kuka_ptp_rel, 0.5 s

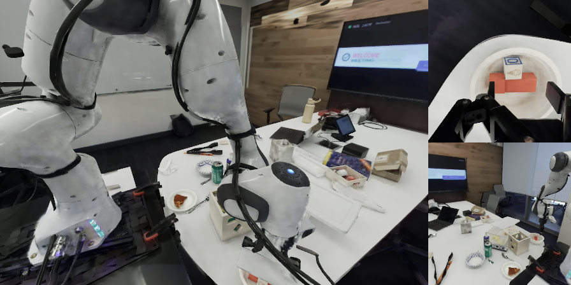R joints -35 35 -7 -128 14 162 -87, 384 -355 114, 1 1 -100, -53 85 0, 67. Camera 126 -511 649, 46 77 -44, 86 -52 0

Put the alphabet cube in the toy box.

PTP_REL {A1 -1.81, A2 5.21, A3 1.75, A4 3.03, A5 -1.27, A6 2.22, A7 -3.14}
GRIP(42.6)
